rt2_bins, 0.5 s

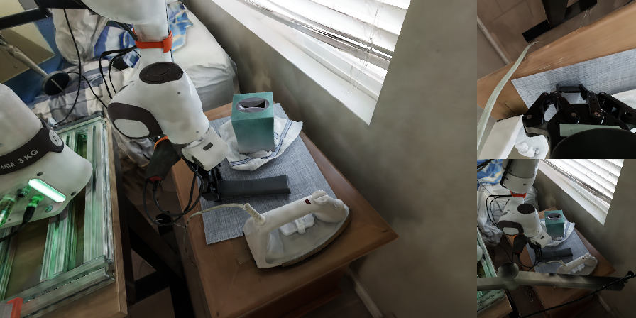R 321 -99 16, 7 -3 -100, 41 91 0, 52. Camera 295 -491 542, 16 65 -74, 91 -38 -14

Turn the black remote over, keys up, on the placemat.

0 126 126 168 139 156 135 220
